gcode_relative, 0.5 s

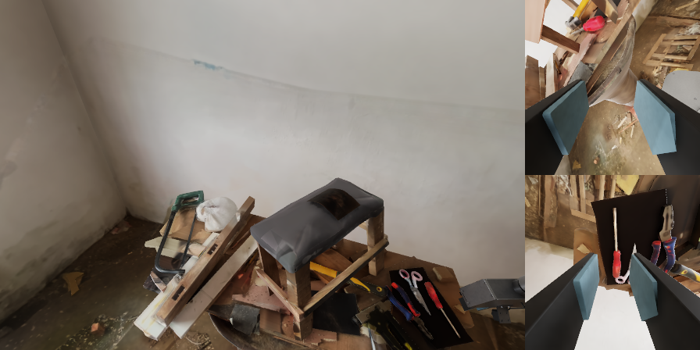R 422 -568 131, 29 7 -96, -4 100 6, 30. L 278 69 64, 66 -46 -60, -75 -37 -54, 43. Base. Camera 64 2 793, 82 -1 -57, 0 -100 1

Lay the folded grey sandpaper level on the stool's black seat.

T1 G91 G1 X0.0 Y0.0 Z0.0 A0.0 B0.0 C0.0 S29.9
T2 G91 G1 X34.4 Y26.2 Z-26.0 A15.9 B-14.3 C-3.1 S43.9
